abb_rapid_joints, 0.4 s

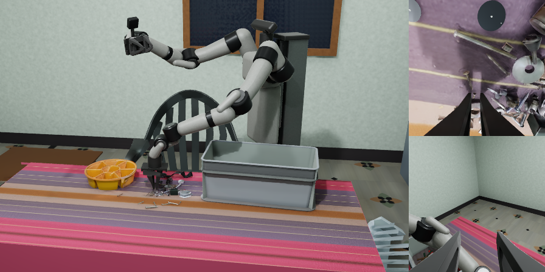R joints -60 16 -14 -75 47 34 -84, 529 43 560, -25 97 3, 96 25 -10, 37. L joints -46 22 -53 -59 -34 4 -68, 546 165 19, 2 2 -100, -93 36 -2, 9. Camera 922 1757 829, -33 -88 -34, -94 35 0
T_ROB_R: MoveAbsJ [-59.8,15.7,-13.6,-74.7,46.7,34.5,-83.9], vmax, fine, tool0;
T_ROB_R: g_MoveTo 36.9;
T_ROB_L: MoveAbsJ [-46.4,21.7,-53.3,-58.7,-33.9,3.9,-68.0], vmax, fine, tool0;
T_ROB_L: g_MoveTo 9.0;

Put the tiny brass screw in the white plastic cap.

T_ROB_R: g_MoveTo 37.6;
T_ROB_L: MoveAbsJ [-46.0,21.7,-52.9,-58.4,-34.1,3.6,-67.3], vmax, fine, tool0;
T_ROB_L: g_MoveTo 8.6;
